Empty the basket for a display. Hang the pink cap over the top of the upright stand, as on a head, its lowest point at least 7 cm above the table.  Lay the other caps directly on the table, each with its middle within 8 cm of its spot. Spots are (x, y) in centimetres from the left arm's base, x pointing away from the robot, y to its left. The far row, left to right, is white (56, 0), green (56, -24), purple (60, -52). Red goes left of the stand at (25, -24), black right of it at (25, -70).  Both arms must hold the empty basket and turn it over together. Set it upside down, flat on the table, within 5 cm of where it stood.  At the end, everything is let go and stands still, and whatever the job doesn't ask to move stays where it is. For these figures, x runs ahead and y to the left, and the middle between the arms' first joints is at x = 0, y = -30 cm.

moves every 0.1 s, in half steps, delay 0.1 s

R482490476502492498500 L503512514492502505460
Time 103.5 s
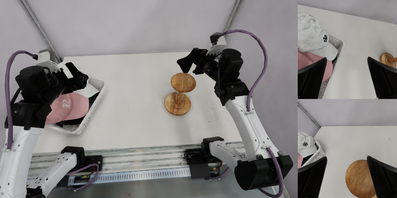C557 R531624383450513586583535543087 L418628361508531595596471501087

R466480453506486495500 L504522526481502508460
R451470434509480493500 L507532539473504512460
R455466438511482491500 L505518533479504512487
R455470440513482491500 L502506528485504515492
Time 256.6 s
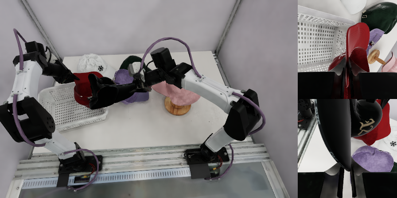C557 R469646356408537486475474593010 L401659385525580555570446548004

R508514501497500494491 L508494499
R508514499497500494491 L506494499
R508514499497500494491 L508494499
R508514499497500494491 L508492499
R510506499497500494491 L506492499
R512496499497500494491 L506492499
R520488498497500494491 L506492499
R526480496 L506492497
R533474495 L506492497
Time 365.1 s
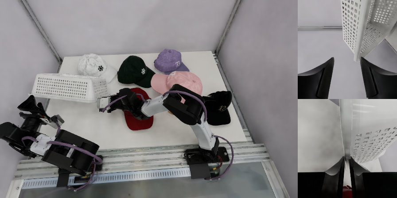C557 R429681368406517528509431572010 L367653351514499599502600500054

L514402501504506496500
L514422501503506494500
R499514492509498493490 L510448501503506492500
R498524482519498486490 L506476503501506490500
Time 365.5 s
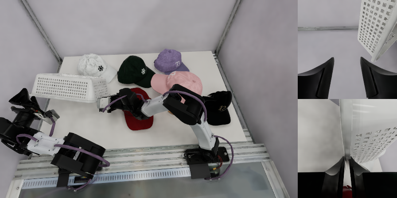C557 R429681368406517528509431572010 L367640350514497599499600503054

R498538476528498478490 L506486504499506492500
R498548472532498473490 L506486503
R502562476535498469490 L506488503
R506572478535498467490 L504486504
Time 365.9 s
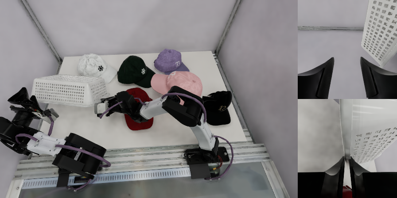C557 R427682365407519530504423564010 L368640350515496599503600503054

R510586483533498463490 L502484504
R511596485531498461490 L502484504
R513606487532498459490 L502482502
R515612489530498456490 L504482502
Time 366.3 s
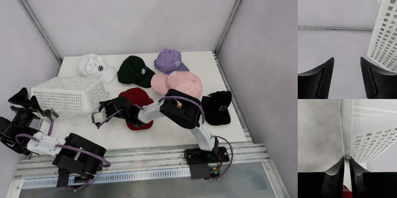C557 R426685362408523532495413550010 L368640350515497599504600503054

R517610489528496458490 L504482502
R517602489525496460490 L504482502
R515586491521494466490 L502482502
R511578491519494469490 L502482502
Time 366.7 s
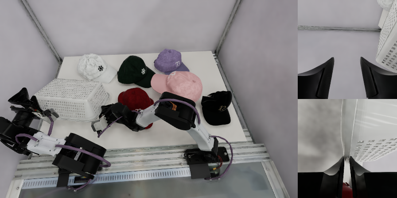C557 R427694361412532536483409537012 L368640350515497599504600503054

R509572491514494473490 L502482504
R509570489512494475490 L502482502
R507568489510492477490 L502482502
R505564488510492477490 L502482502
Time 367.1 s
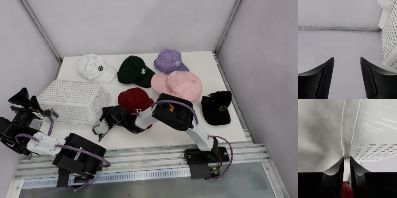C557 R428699361415535538475408530012 L368640350515497599504600503054

R503560488506492480514 L502482502
R503554486504492482500 L502482502
R501548486499492486500 L502482502
R493518493502494496488 L502486502
